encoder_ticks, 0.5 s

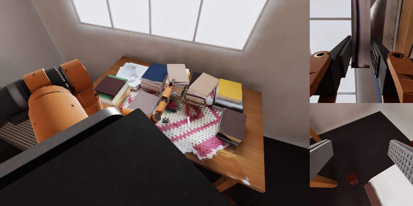R joints 112 -76 -87 -78 18 53 -8, 620 -397 123, 75 0 -66, 1 -100 0, 73. L joints -92 -68 128 -69 87 62 -36, 628 569 184, 87 49 -1, -1 0 -100, 23. Torso joints 60. Base. Head 50 49. Camera 31 46 868, 42 50 -76, 77 -63 0
3324,1181,1058,1157,2247,2651,1961,73,1006,1273,3503,1264,3035,2756,1638,23,60,0,0,2048,2618,2602

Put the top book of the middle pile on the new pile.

3324,1181,1058,1158,2247,2651,1961,73,1015,1286,3497,1215,3012,2754,1677,0,60,0,0,2048,2618,2602
